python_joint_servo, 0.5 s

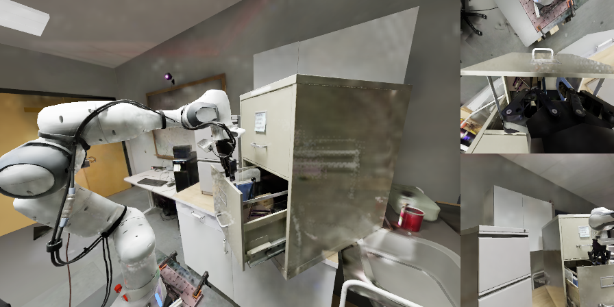R joints -13 -37 -15 -123 -10 94 9, 314 -226 412, 10 -7 -99, 57 82 0, 50. Camera -173 -558 651, 81 54 -23, 55 -84 -5
arm.servo_j([-0.231, -0.648, -0.259, -2.155, -0.179, 1.648, 0.156])
arm.gripper.move(0.050)

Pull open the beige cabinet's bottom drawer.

arm.servo_j([-0.241, -0.778, -0.236, -2.267, -0.188, 1.645, 0.177])
